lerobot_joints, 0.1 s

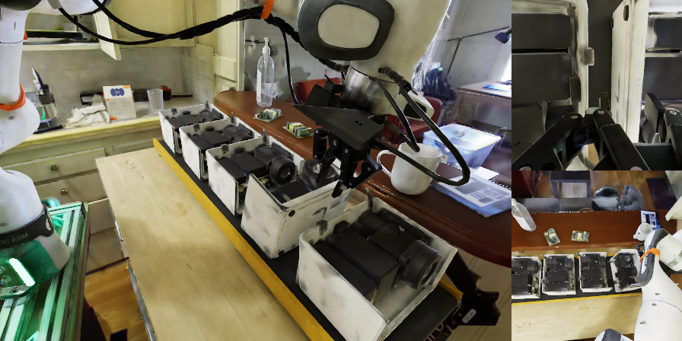R joints -22 27 -3 -81 9 100 -42, 609 -238 221, -10 18 -98, -25 95 20, 40. Camera 313 -607 496, 32 81 -49, 94 -35 3
{"j1.pos": -21.7, "j2.pos": 26.9, "j3.pos": -3.2, "j4.pos": -81.4, "j5.pos": 8.9, "j6.pos": 100.0, "j7.pos": -42.3, "grip.pos": 45}

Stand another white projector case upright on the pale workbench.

{"j1.pos": -21.7, "j2.pos": 27.8, "j3.pos": -2.8, "j4.pos": -80.3, "j5.pos": 10.7, "j6.pos": 99.4, "j7.pos": -43.3, "grip.pos": 45}
